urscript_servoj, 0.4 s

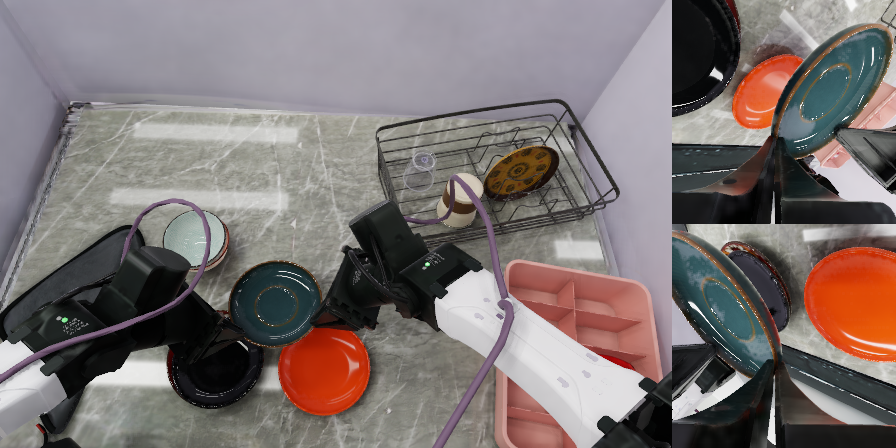R joints 37 90 64 -36 -21 59, 235 -19 149, 16 57 -81, -24 -77 -59, 5. L joints -34 64 47 -40 5 -82, 207 104 152, 40 -39 -83, 60 -58 56, 4. Camera 4 -38 827, 49 0 -87, 3 -100 2
servoj([0.6377, 1.5630, 1.1225, -0.6258, -0.3628, 1.0363]) # right
rq_move(240) # right
servoj([-0.5947, 1.1225, 0.8229, -0.7024, 0.0896, -1.4274]) # left
rq_move(245) # left

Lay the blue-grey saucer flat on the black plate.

servoj([0.6360, 1.5627, 1.1198, -0.6172, -0.3728, 1.0308]) # right
rq_move(255) # right
servoj([-0.5947, 1.1225, 0.8229, -0.7036, 0.0907, -1.4273]) # left
rq_move(184) # left
